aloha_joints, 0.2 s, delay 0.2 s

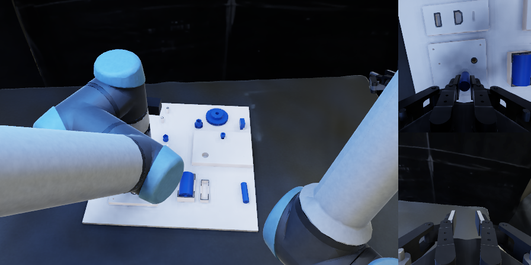R joints -239 -70 140 -209 -43 -39, 512 -493 172, 89 -6 -45, -2 -99 10, 30. L joints -222 -92 138 -136 -90 -28, 357 109 75, 1 0 -100, -24 -97 0, 15. Camera -101 42 717, 65 -9 -75, -12 -99 2
[-3.875, -1.608, 2.404, -2.370, -1.569, -0.495, 0.18, -4.175, -1.225, 2.446, -3.649, -0.742, -0.683, 0.35]

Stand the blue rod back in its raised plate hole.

[-3.944, -1.447, 2.212, -2.341, -1.570, -0.085, 0.00, -4.175, -1.225, 2.446, -3.649, -0.742, -0.683, 0.36]
